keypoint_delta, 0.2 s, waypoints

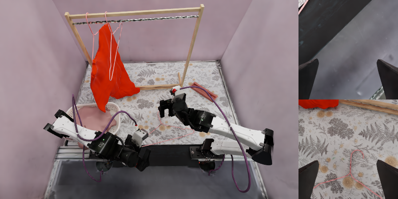R 85 728 399, -42 42 81, 91 14 40, 93. L -52 770 132, 59 78 20, 71 -39 -59, 93. Camera 961, -1 86 51, 100 2 0

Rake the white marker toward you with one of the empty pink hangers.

R477474509511457531517449518 L501492474497499474514502490
